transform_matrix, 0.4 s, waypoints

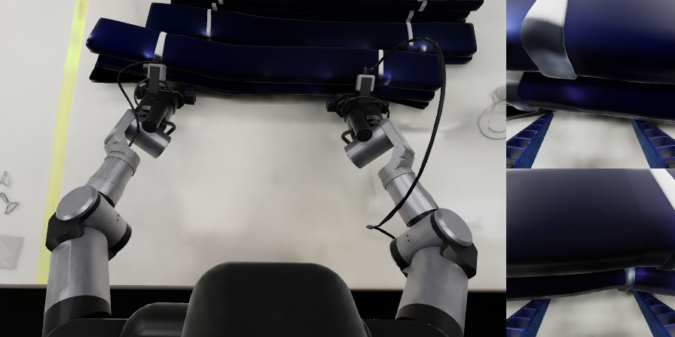R 622 -299 36, 79 -3 -61, -3 -100 0, 103. L 654 240 36, 81 -9 -58, -10 -99 0, 102. Camera 159 -9 1003, 24 0 -97, 1 -100 0
right matrix: 0.611 -0.035 0.791 0.622 -0.022 -0.999 -0.027 -0.299 0.792 -0.001 -0.611 0.036; gripper: 0.103
left matrix: 0.579 -0.104 0.808 0.654 -0.060 -0.995 -0.085 0.240 0.813 0.001 -0.582 0.036; gripper: 0.102

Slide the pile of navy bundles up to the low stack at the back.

right matrix: 0.596 -0.035 0.802 0.630 -0.023 -0.999 -0.026 -0.298 0.803 -0.002 -0.597 0.038
left matrix: 0.577 -0.104 0.810 0.661 -0.060 -0.995 -0.085 0.240 0.814 0.000 -0.580 0.037; gripper: 0.103
